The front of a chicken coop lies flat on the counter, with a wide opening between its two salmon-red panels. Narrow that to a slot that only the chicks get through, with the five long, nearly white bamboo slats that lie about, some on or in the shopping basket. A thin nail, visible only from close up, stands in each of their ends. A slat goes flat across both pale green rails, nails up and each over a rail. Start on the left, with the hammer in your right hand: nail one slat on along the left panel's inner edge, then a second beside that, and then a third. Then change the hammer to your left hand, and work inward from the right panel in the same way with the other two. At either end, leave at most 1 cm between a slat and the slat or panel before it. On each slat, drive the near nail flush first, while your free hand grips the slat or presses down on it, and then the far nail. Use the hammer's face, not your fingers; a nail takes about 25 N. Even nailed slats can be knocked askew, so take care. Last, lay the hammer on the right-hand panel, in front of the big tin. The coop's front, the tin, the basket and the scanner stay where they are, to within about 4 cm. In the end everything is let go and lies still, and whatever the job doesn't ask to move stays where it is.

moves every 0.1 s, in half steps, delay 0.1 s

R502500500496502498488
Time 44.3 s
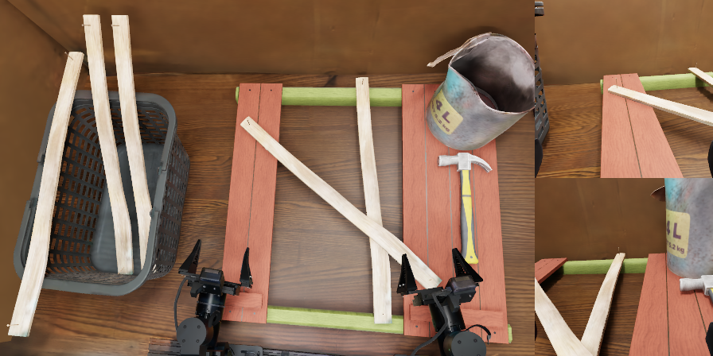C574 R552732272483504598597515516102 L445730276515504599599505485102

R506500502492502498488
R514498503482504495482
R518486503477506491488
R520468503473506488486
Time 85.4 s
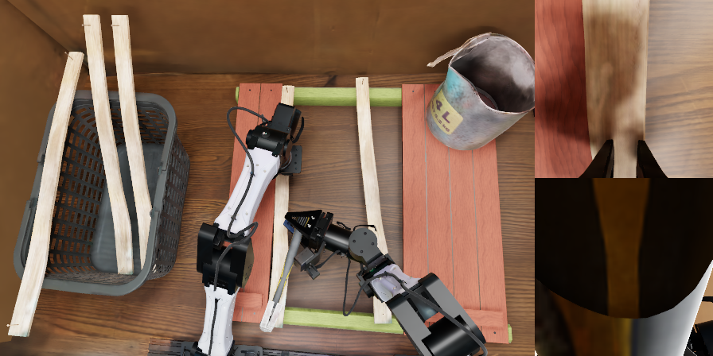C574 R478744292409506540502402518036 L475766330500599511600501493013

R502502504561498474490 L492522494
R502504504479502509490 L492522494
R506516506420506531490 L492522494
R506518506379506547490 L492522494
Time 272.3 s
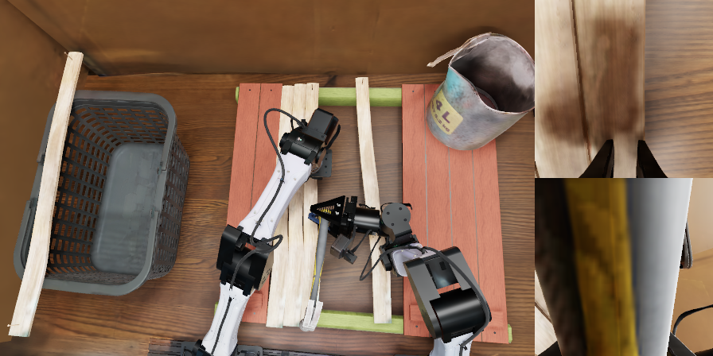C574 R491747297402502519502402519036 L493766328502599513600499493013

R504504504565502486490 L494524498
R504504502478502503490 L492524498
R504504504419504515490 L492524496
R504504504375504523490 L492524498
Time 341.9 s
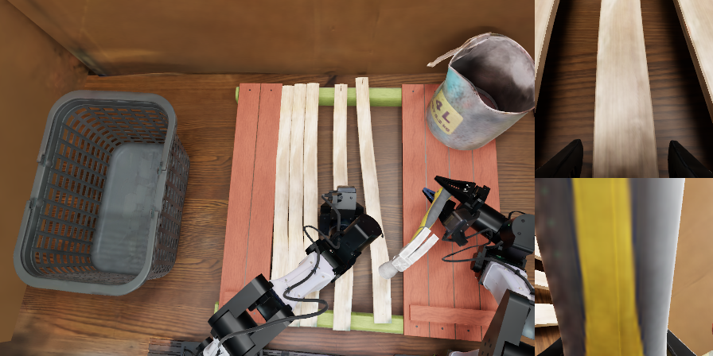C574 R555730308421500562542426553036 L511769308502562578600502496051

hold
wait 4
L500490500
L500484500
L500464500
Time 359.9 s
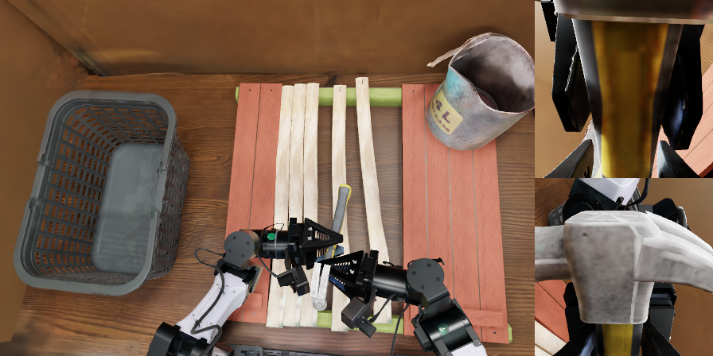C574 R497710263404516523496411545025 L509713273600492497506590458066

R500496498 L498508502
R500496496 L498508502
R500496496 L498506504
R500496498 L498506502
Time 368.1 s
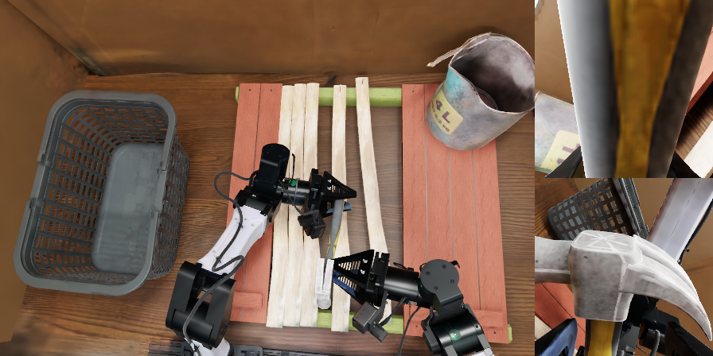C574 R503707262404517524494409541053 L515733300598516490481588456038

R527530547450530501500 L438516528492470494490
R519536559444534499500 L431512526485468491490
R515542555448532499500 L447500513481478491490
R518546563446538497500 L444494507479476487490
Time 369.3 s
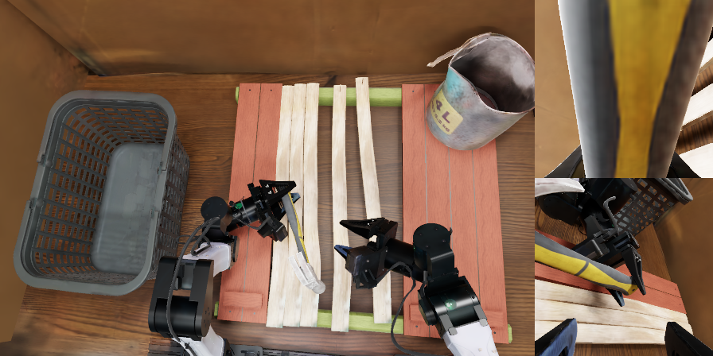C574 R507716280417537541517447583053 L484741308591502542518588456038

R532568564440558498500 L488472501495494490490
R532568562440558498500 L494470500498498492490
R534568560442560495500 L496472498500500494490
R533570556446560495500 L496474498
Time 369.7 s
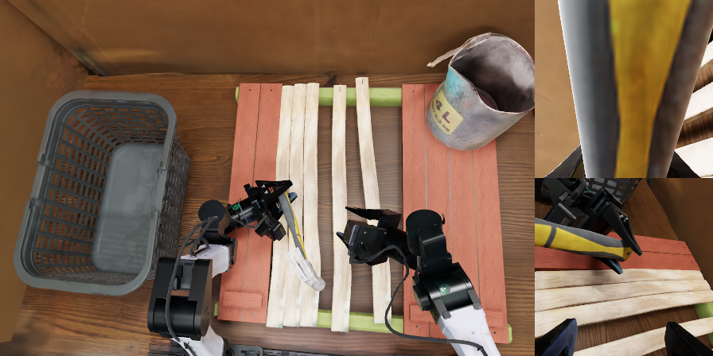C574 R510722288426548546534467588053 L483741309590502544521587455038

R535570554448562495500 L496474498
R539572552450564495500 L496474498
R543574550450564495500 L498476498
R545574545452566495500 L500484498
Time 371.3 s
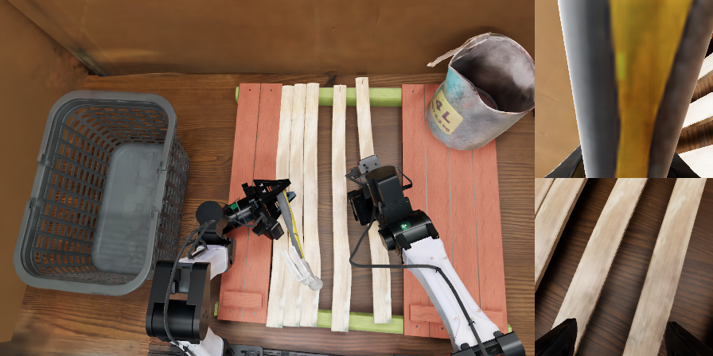C574 R523750309480585549595505529053 L482738309590500544523586454038

R547556507487546487500
R540552506489540489500
R536554504491536488500
R536552500491532488500
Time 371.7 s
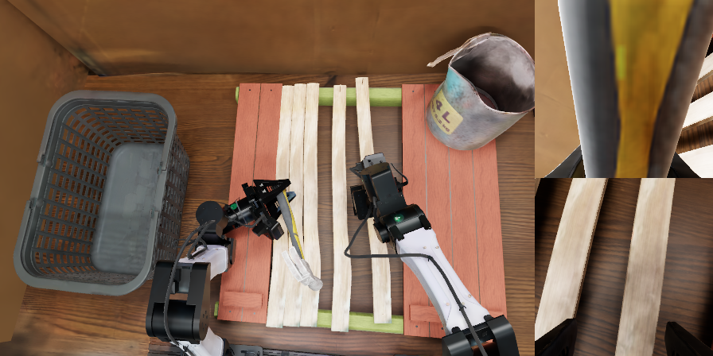C574 R525755310488587547598504518053 L482738309590500544523586454038

R532544500493528488500
R532544498493526490500
R530546498495524490500
R530548496493522490500
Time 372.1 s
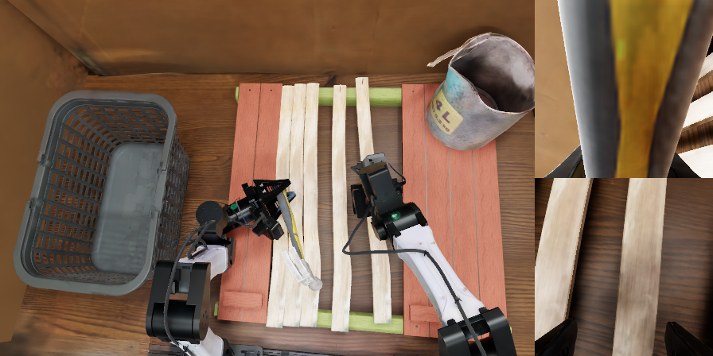C574 R526756312489587548599504514053 L482738309590500544523586455038

R531554490491522488500
R533554486491522488500
R533548486491520488500
R535548482491520488500
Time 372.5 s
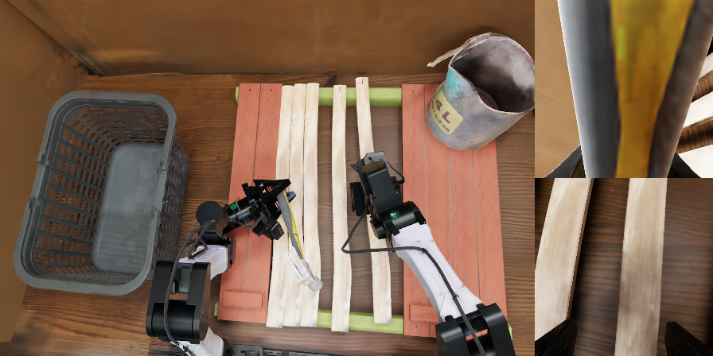C574 R525757313489587549599505513053 L482738309590500544523586455038

R535548482489520489500
R535548480489520489500
R535550480489520487500
R531544482489518489500
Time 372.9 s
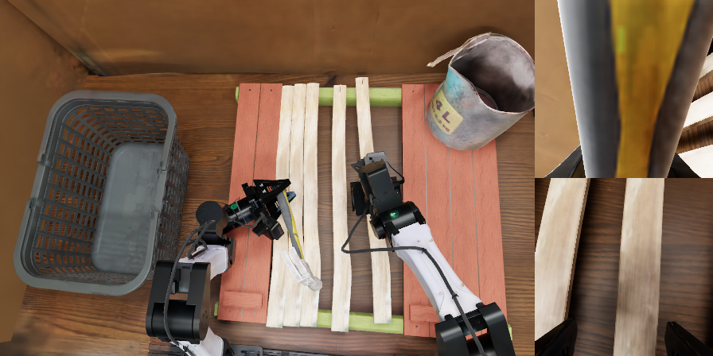C574 R527760312492588547599503510053 L482738309590500544523586455038

R523528489494512492500
R514510493498508494500
R508504496
R504502498
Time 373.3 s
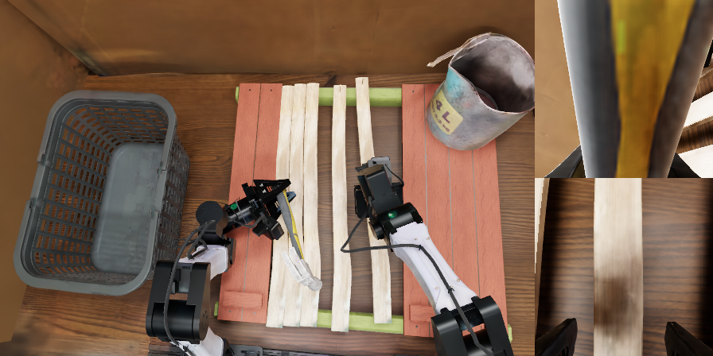C574 R530763311498589546600500504053 L482738309590500544523586455038

hold
hold
hold
R496508498
R494516498500496502500
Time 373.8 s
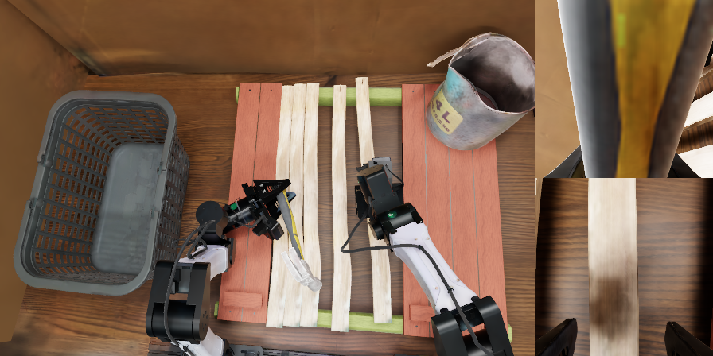C574 R530763310499589545600499504053 L482738309590500544523586455038

R494524500
R492526504
R492524504500494502500
R492520504500494502500
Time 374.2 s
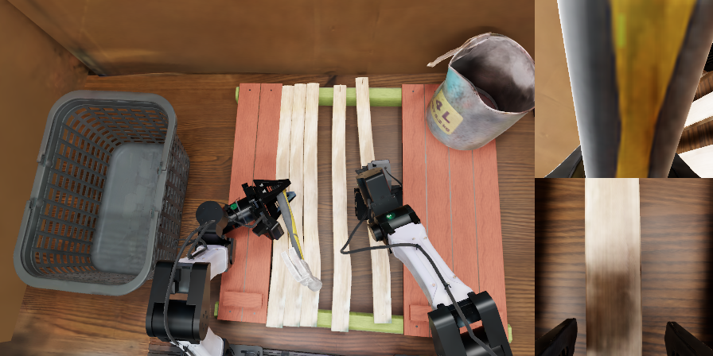C574 R530768310499589545600499504053 L482738309590500544523586455038

R490514505502494502500
R490514505502494502500
R490516505502494502500
R490516505500494502500
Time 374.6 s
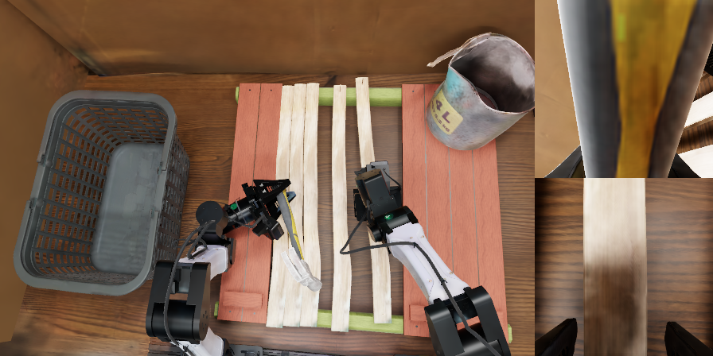C574 R529770310499589545600499505053 L482738309590500544523586455038

R492510502500494502500
R492504504502494504500
R492500504502496504486
R492498504502496502486
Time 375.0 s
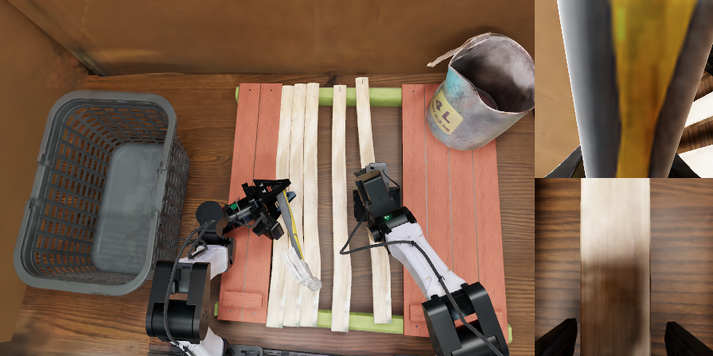C574 R529772310499589545600499505047 L482738309590500544523586455038

R492496504502496502493
R492496506
R492496504
R494498504
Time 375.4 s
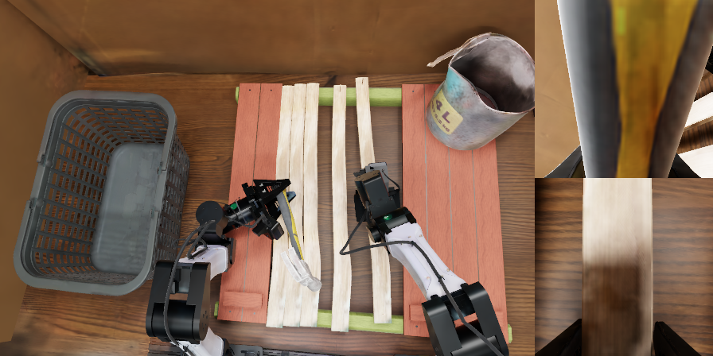C574 R529772310498589545600499506040 L482738309590500544523586455038

R496498504500498502460
R496498502500498502460
R496498502500498502465
R498498502500500502465
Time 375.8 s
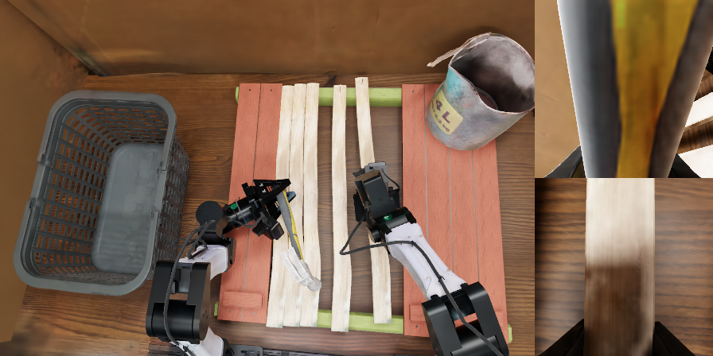C574 R529772310498589546600499507035 L482738309590500544523586455038

R498498502500500502465
hold
hold
hold
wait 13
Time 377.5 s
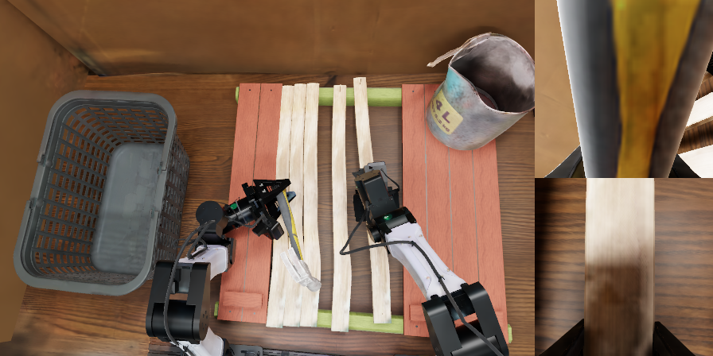C574 R528772310496589545600501507035 L482738309590500544523586455038

hold
R502492502
R502486502
R508478498
R516472495502504498490
R525468488502508498490
R533462484504512498490
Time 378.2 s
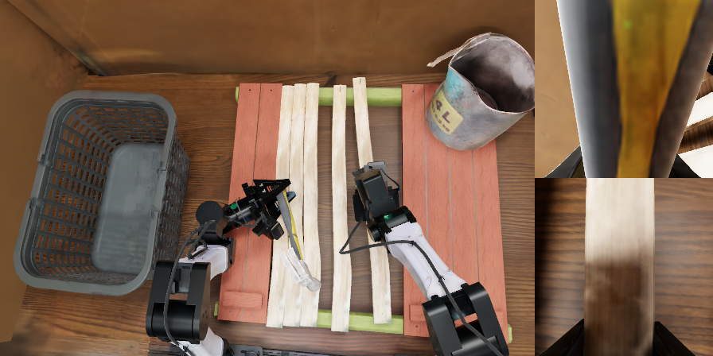C574 R528771310496590544600501508035 L482738309590500544523586455038

R535464486504514500490
R539472488506516498490
R539480486506516498490
R541484482504516498490
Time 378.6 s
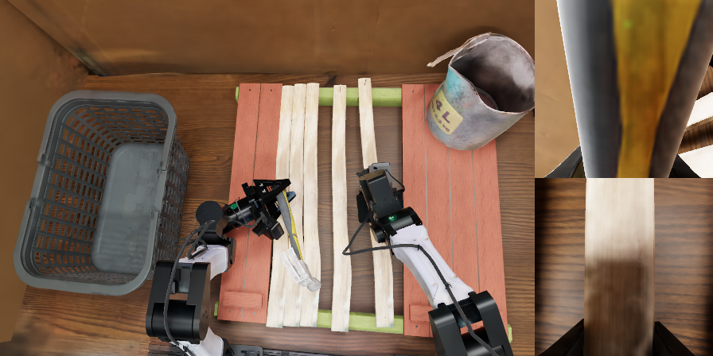C574 R531768308497590544600501505035 L482738309590500544523586455038

R541486482504516498490
R535484486506514498490
R535484486506514496490
R535486486506514496490
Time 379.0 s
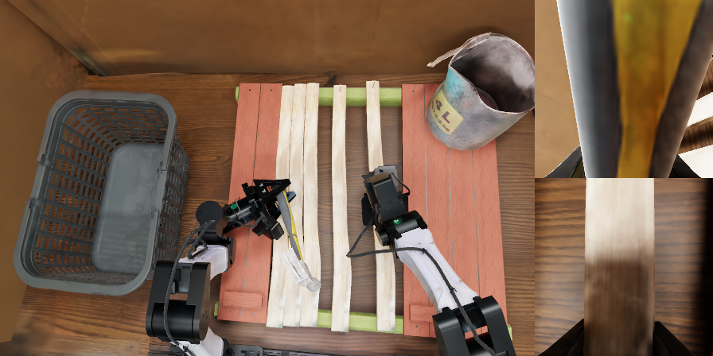C574 R533769306498590543600502502035 L482738309590500544523586455038

R533484488506514496490
R530484492506514496490
R528482494508512496490
R528482494508512496490
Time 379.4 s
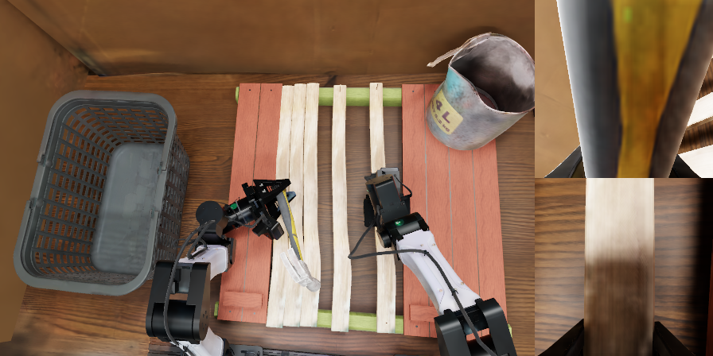C574 R534769305498590543600502501035 L482738309590500544523586455038

R528484494506510496490
R526484496508510496490
R522486499506508496490
R514492499504506496490
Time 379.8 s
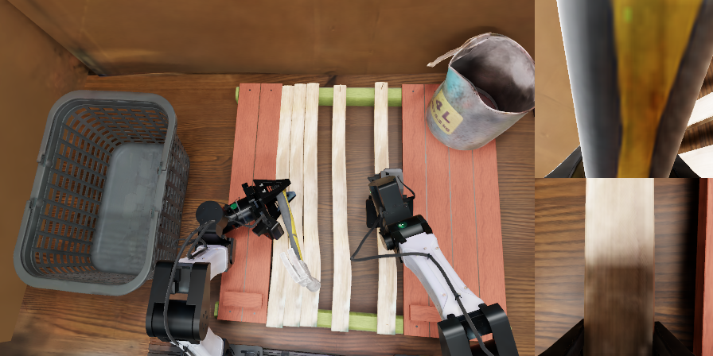C574 R536767305500590545600501498035 L482738309590500544523586455038

R508498500
R504500498
R502500498
hold
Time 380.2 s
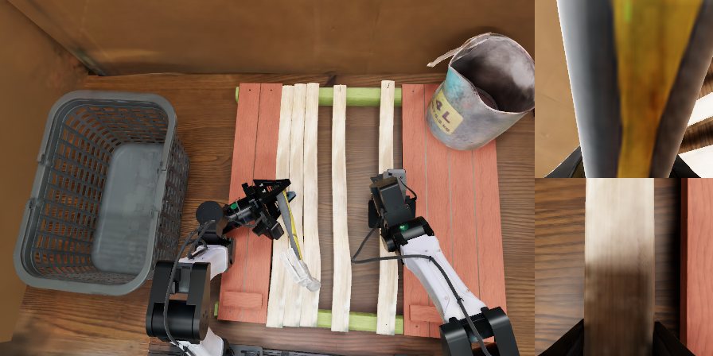C574 R537767305502589545600500496035 L482738309590500544523586455038

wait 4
R498504500
R498508498
R498518498
R498526500500498502490
R498526500
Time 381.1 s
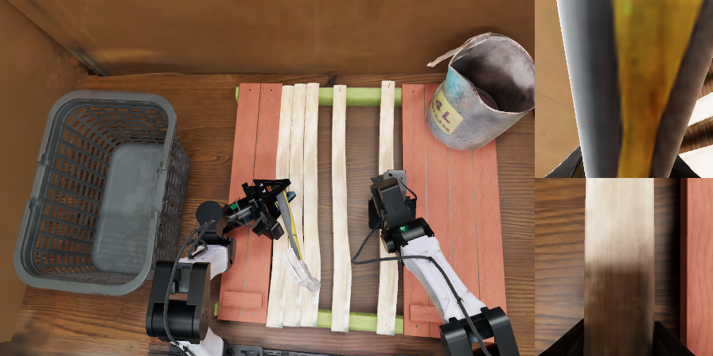C574 R537768305501588547600500496035 L482738309590500544523586455038

R498528498
R498524496494498498490
R498522496494496498490
R498522496494496498514
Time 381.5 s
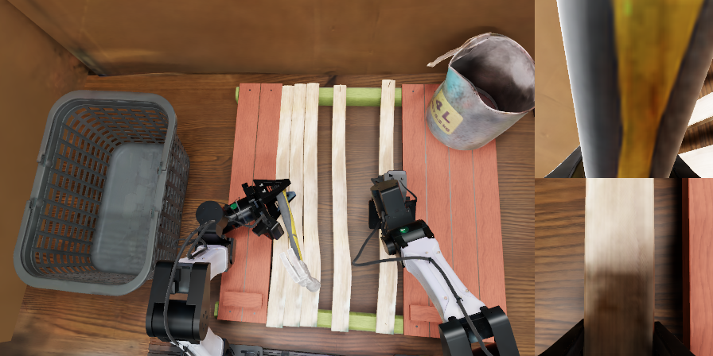C574 R537768305501588548600501496035 L482738309590500544523586455038

R498522496494498498510
R498522496494498498508
R498522496494498498500
R498522496494498500500
